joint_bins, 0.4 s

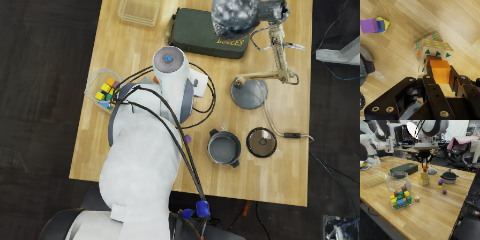R joints 15 22 -5 -124 -5 149 56, 571 85 170, 6 -6 -100, 68 73 -1, 26. Camera 311 3 1109, 19 6 -98, 31 -95 0

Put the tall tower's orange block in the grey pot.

129 114 127 123 129 115 126 0
